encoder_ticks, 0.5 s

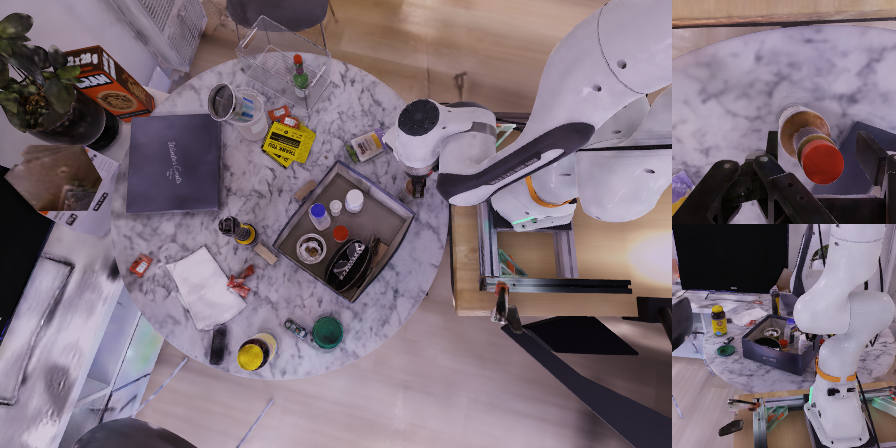R joints -2 -7 -4 -167 -2 147 -2, 269 -27 146, -25 1 -97, 5 100 0, 61. Camera 487 251 996, 0 -18 -98, -100 -4 0
2026,1964,2003,149,2026,3719,2029,61

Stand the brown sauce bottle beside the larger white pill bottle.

2023,1967,2004,153,2024,3717,2028,62
